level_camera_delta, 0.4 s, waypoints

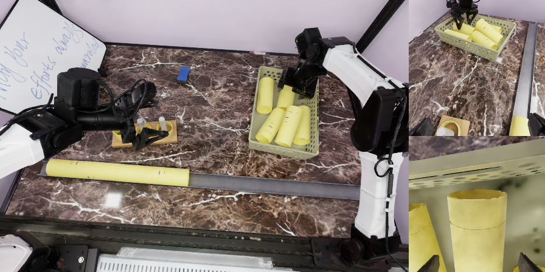R 316 669 519, -4 98 19, 94 10 -33, 73. L -105 506 307, 83 47 29, 34 -2 -94, 89. Camera 724, 2 89 46, 100 -2 0

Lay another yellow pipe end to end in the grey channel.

R497529502499498501501 L500500500500500500501
